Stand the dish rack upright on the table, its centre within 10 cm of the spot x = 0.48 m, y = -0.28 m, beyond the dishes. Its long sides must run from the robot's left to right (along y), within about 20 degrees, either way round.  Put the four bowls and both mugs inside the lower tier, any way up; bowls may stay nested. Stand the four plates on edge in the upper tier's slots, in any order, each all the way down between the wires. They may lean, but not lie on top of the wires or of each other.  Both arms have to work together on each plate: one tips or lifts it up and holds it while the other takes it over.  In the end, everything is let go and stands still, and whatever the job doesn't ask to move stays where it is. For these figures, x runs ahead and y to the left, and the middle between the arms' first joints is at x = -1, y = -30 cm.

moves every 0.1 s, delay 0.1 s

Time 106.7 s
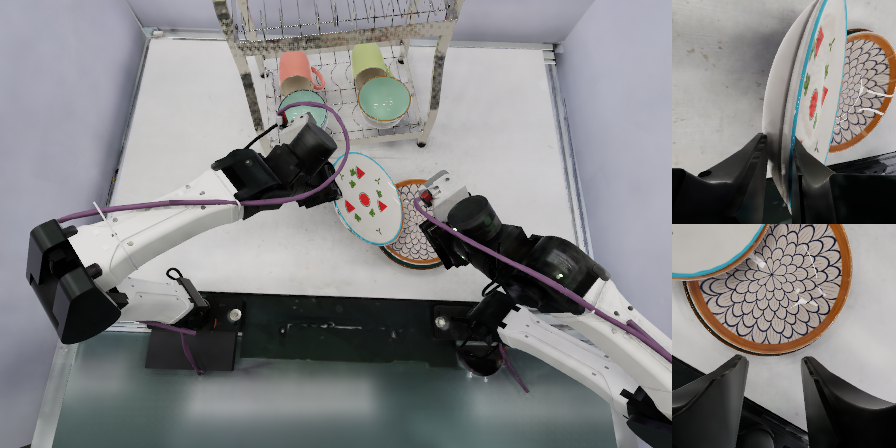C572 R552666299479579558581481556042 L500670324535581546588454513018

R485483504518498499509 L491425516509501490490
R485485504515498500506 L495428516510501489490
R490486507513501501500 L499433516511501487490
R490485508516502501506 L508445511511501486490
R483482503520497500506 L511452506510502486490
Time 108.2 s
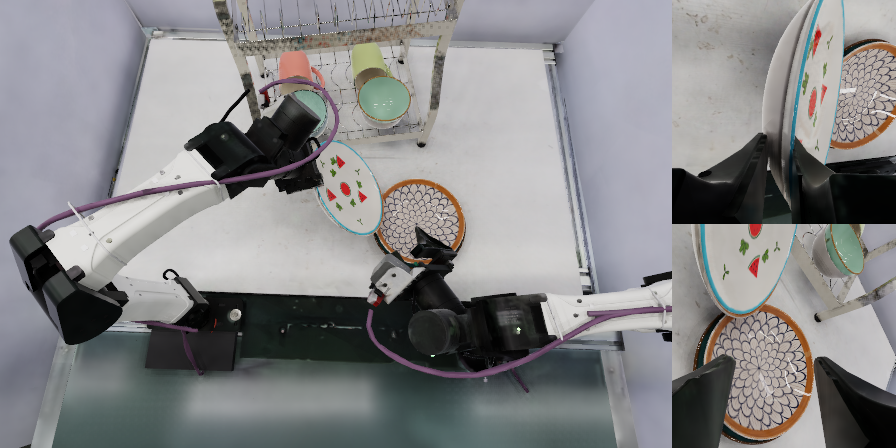C572 R531662294455531584553434553061 L492662327529585544592462513018

R476478499520496505500 L518452510512501483490
R480478502515498506500 L515458509511500484490
R484480504511499506500 L513468510509500487490
R486486506508500504500 L512474510508499489490
R488488507506500503500 L512476510508499489490
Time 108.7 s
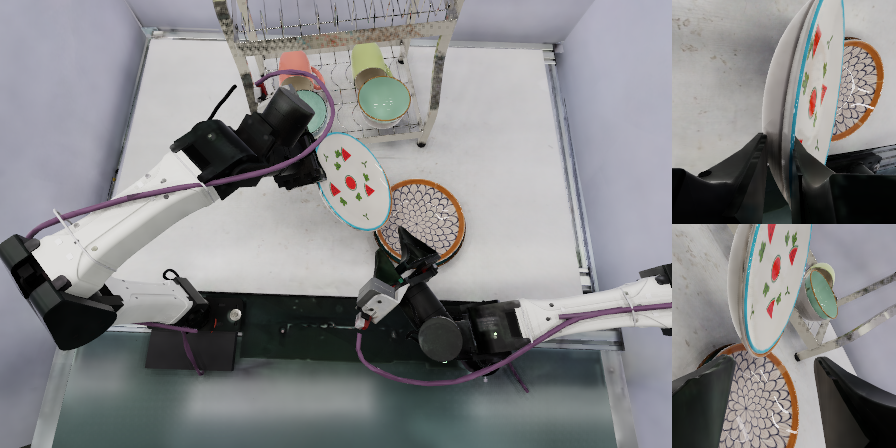C572 R524660294447513584550425543061 L494656327535581546589456511018

R488491508505499503500 L512476510508499489490
R488493507505498503500 L512476510508499490490
R490495505503498502500 L512476510508499490490
R492494503502499502500 L512476510508499489490
R494493502 L512476510508499489490
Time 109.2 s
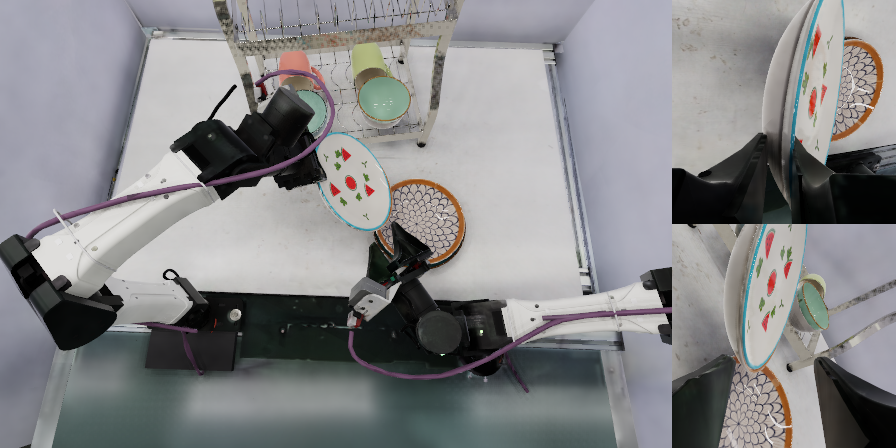C572 R521659296447508584549422539061 L494656327535581546589456511018

R495494501 L512476510508499490490
R495495501 L512476510508499490490
R496495502 L512476510508499490490
R496495502 L512476510508499490490
R496495502 L512476510508499489490
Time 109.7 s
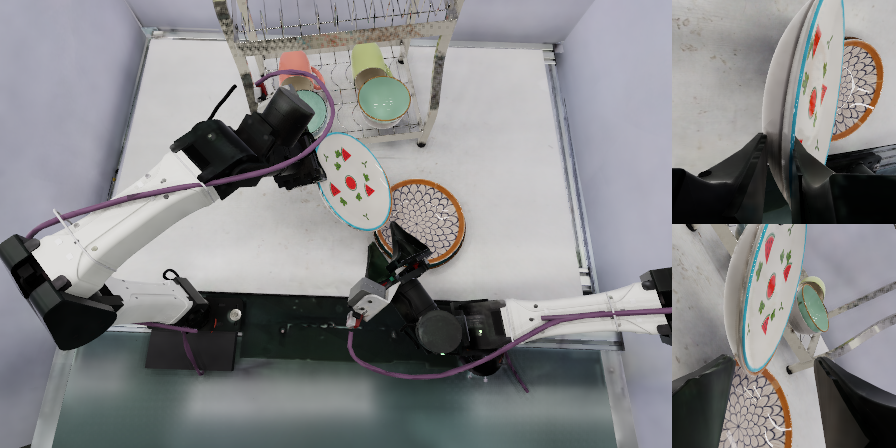C572 R521659296446508584549422539061 L494656327535581547589456511018

R496495502 L511476510507499490490
R496495502 L511477510507499490490
R496495502 L510480509506499491490
R496495502 L509483508505499492490
R496495501 L509484508505499492490
R497495501 L509484507505499492490
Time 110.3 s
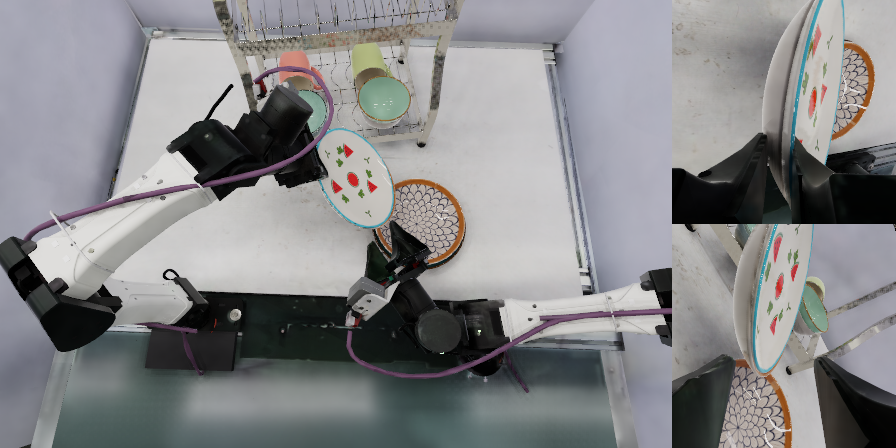C572 R520659296446508584550422539061 L495654327537580548588454510018

R498495500 L509484507505499492490
R498495500 L509484508505499492490
R498496500 L509484508505499492490
R499496500 L509484508505499492490
R499496500 L509484508505499492490
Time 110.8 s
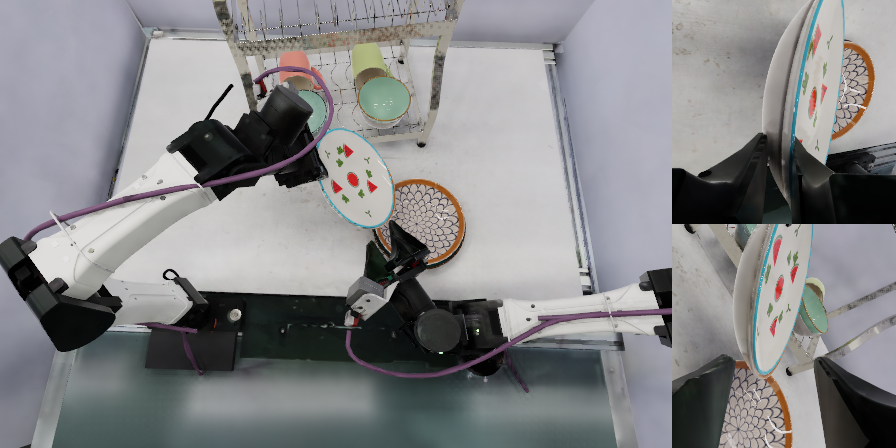C572 R520659296446507584550422539061 L495654327537580548588453510017

R499496500 L509484508505499492490
R499496500 L508485507505499493490
R499496500 L507487506504499494490
R499496500 L505491505503499496490
R499496500 L503495504502499497490
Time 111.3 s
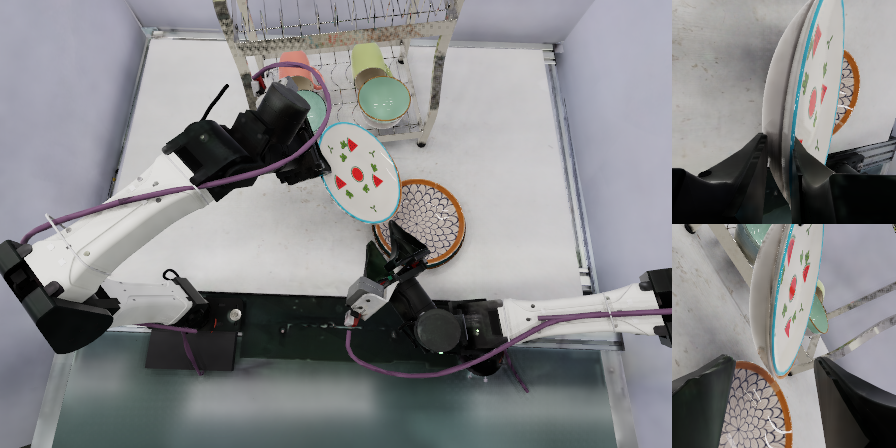C572 R520659296446507584550422539061 L496651328540576550586449509017

R499496500 L502497503
R499496500 L502497503
R513496496495503503485 L502497503
R526496492490507503485 L502497503
R538498495484511504482 L502497503
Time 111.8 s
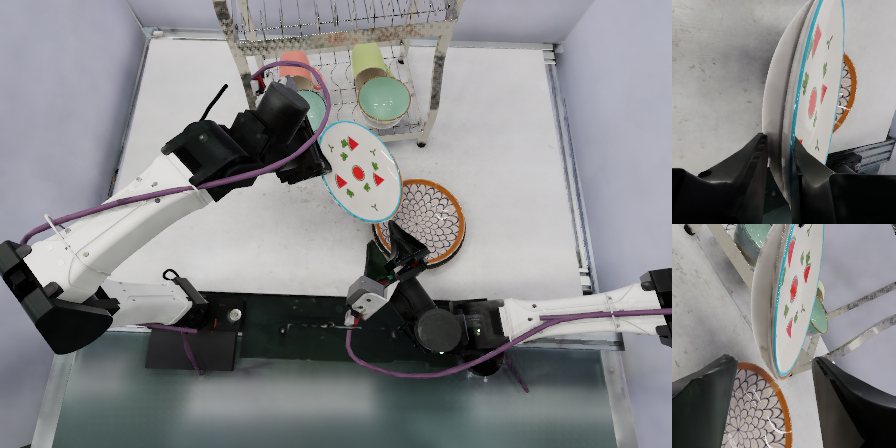C572 R521657296447508584552424540053 L496651329541576551585448509017

R544503500480514503493 L502497503
R549514507478517499489 L511505499502500496490
R552521509478518496493 L520514495502500493490
R554523510477518495489 L527523491503500491490
R554521510476518496494 L532531487502501490490
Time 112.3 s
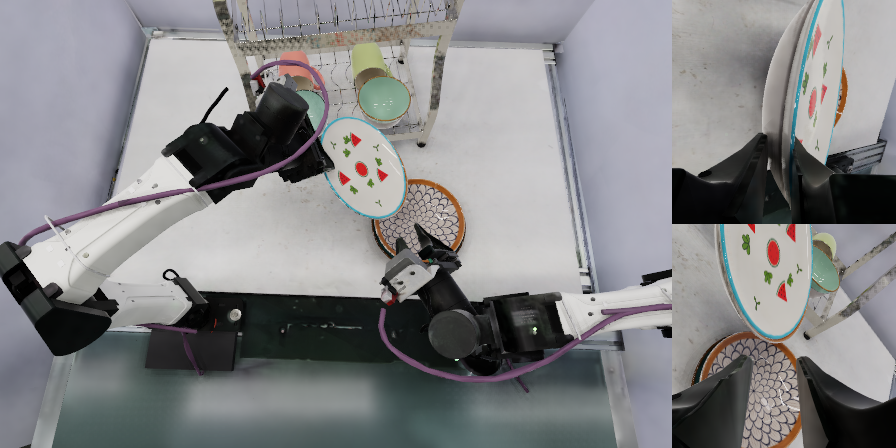C572 R532651295456522587568444548034 L498651329544573553582444509017

R551520508475516498491 L534534485502501491490
R547519506475515499494 L534531489503500490490
R542520505475514500492 L534526493505499488490
R537520504474513500495 L535522496506498487490
R531520503474511501494 L536522498507497486490
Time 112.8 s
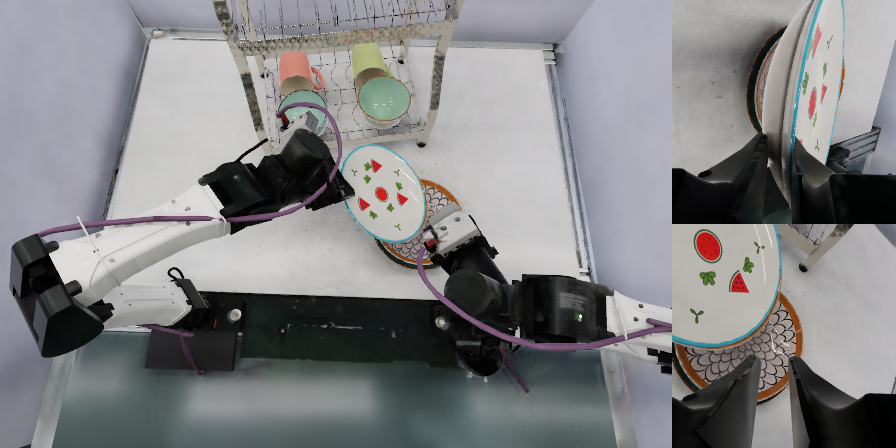C572 R549653300476545586581461543022 L508664321552569550577437506017

R524521502473509502500 L537523498507497486490
R518521501474506502495 L537527499506497486490
R513521501473505503500 L536531499506497487490
R509522502473504504500 L530531501505496487490
R508522503473504505500 L526528502506496488490
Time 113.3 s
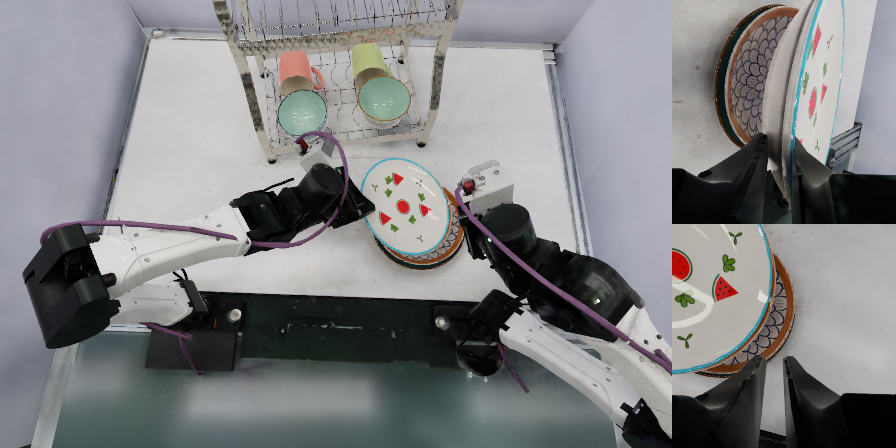C572 R562657304490566574593479531015 L519673317562560551568427504017

R508521503474504506495 L522523504506496487490
R508518502474505507495 L521519505507496486490
R509517502475506507495 L521518506507496484490
R510517502475507507500 L520518505507496484490
R511517502475508507500 L516510505506497487490
